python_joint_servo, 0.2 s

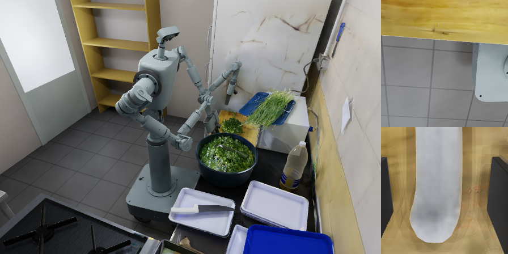R joints 144 -108 -140 -79 9 107 68, 399 69 60, 31 3 -95, -21 -97 -10, 47. L joints -129 -90 100 -114 -13 150 -19, 429 411 175, -18 -1 -98, -1 -100 1, 88. Base. Head -17 49. Camera 528 -1262 1045, -19 80 -56, 97 24 0
right.servo_j([2.514, -1.887, -2.445, -1.387, 0.158, 1.868, 1.188])
right.gripper.move(0.047)
left.servo_j([-2.243, -1.573, 1.751, -1.985, -0.234, 2.612, -0.333])
left.gripper.move(0.088)
base.move(0.000, 0.000, 0.000)
head.move(-0.301, 0.849)

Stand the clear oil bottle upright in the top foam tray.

right.servo_j([2.538, -1.889, -2.405, -1.473, 0.183, 1.949, 1.171])
right.gripper.move(0.049)
head.move(-0.299, 0.849)
